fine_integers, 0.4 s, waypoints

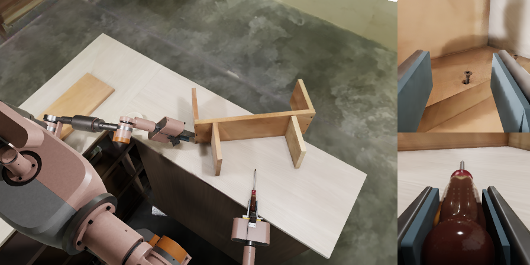R 451 -464 14, 90 43 -6, 43 -90 -1, 22. L 512 -101 123, 52 -61 -60, -38 47 -80, 32. Camera -19 -521 1362, 40 28 -87, 57 -82 0
45078,-46408,1405,-20377,-4547,-19165,2244,51219,-10090,12253,-8693,24137,-11926,3238

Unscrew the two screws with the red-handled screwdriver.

45124,-46540,1450,-20462,-4557,-19116,5624,51448,-10221,11859,-8936,24095,-11965,2236
